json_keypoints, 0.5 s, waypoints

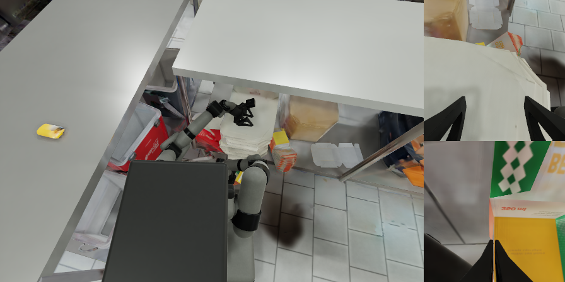R 261 -138 73, -16 -32 -93, 94 -35 -5, 2. L 468 -212 489, -14 -79 -59, -99 9 12, 58. Camera -170 -43 1449, 47 3 -88, 3 -100 -2
{"right": {"points": [280.1, -100.3, 185.3, 250.3, -134.4, 73.7, 270.7, -142.0, 72.7]}, "left": {"points": [484.7, -117.4, 559.9, 428.9, -208.9, 493.2, 506.3, -215.9, 484.0]}}

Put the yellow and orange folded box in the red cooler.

{"right": {"points": [281.5, -102.0, 185.8, 252.0, -138.3, 74.9, 270.9, -145.6, 74.1]}, "left": {"points": [484.6, -117.7, 559.9, 427.9, -209.0, 493.2, 507.0, -216.2, 483.9]}}
